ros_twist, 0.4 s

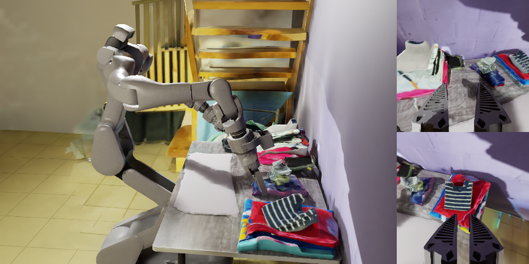R 443 -433 208, 36 19 -91, 31 -95 -8, 36. L 370 171 151, 79 -19 -58, -20 -98 6, 92. Base. Camera 378 -1748 892, -11 93 -34, 99 12 0

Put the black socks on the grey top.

right_twist: {linear: {x: 0.000, y: 0.000, z: 0.000}, angular: {x: 0.00, y: 0.00, z: 0.00}}
right_gripper: {position: 0.038}
left_twist: {linear: {x: -0.068, y: 0.093, z: -0.031}, angular: {x: -0.05, y: 0.00, z: 0.27}}
left_gripper: {position: 0.084}
cmd_vel: {linear: {x: 0.000, y: 0.000}, angular: {z: 0.000}}
